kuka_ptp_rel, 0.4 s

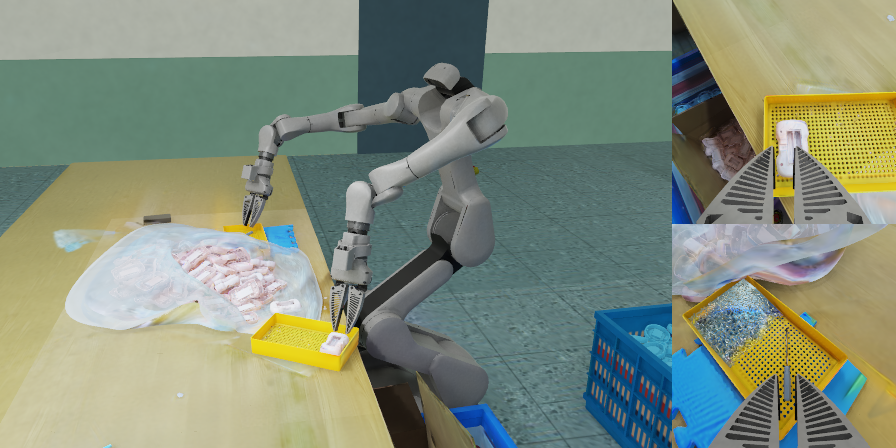R joints -49 -75 -24 -91 32 -47 52, 545 -422 67, 36 30 -88, 64 -77 0, 20. L joints -53 68 155 -118 -158 -14 56, 488 417 67, 26 26 -93, 73 -68 1, 24. Camera 964 1688 839, -32 -88 -34, -94 34 0

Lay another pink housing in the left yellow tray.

R: PTP_REL {A1 -0.42, A2 -1.79, A3 7.00, A4 -3.66, A5 -2.84, A6 -5.81, A7 6.29}
R: GRIP(22.1)
L: PTP_REL {A1 2.02, A2 -9.62, A3 -6.60, A4 -0.49, A5 -5.64, A6 2.54, A7 -0.24}
L: GRIP(25.4)
